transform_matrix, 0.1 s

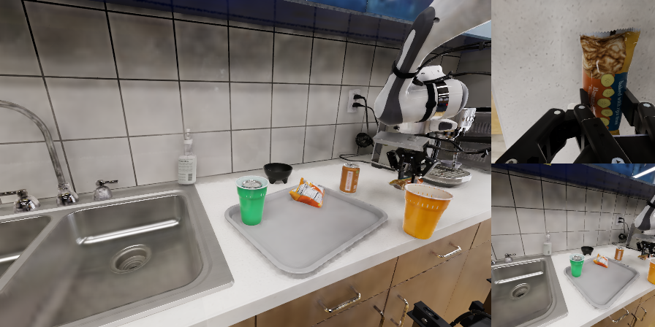R 519 -323 76, 2 -17 -98, 99 12 0, 35. Camera 83 388 332, 91 -30 -30, -31 -95 0
matrix: -0.115 0.993 0.017 0.519 0.978 0.117 -0.174 -0.323 -0.174 -0.003 -0.985 0.076; gripper: 0.035

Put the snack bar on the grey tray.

matrix: -0.115 0.993 0.019 0.522 0.977 0.116 -0.177 -0.299 -0.178 -0.001 -0.984 0.074
